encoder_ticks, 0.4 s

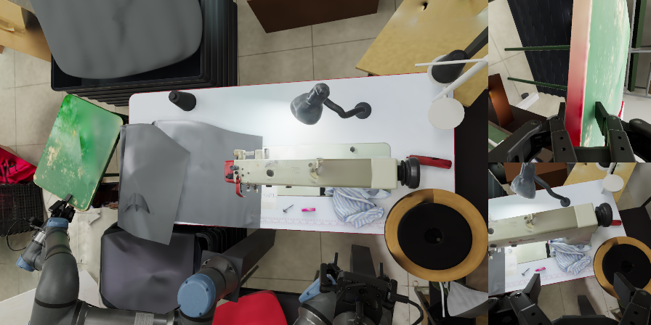R joints 59 -144 115 -85 -75 -27, 265 -187 415, 46 1 -89, -3 -100 -3, 88. L joints 174 -31 73 -127 -149 4, 166 990 -14, 85 -12 -50, 50 -6 86, 39. Camera 464 -140 1218, -3 29 -96, 13 -95 -29
2721,409,3357,1086,1190,1746,88,4033,1697,2878,602,348,2096,39

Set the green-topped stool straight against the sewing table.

2721,409,3357,1086,1190,1746,88,4041,1661,2973,478,346,2028,0
